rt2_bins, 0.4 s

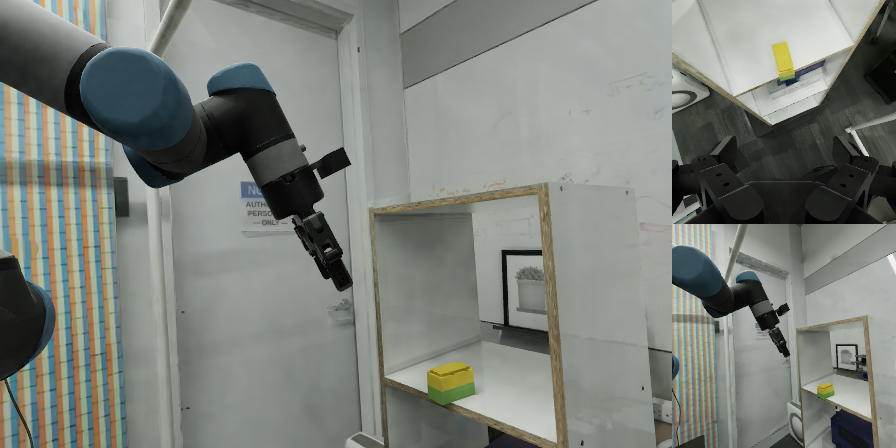R 448 -44 196, 39 -11 -91, -40 -91 -6, 85. Camera 142 -469 257, 59 81 3, 80 -59 -7

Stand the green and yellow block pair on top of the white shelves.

0 175 114 83 107 92 157 0
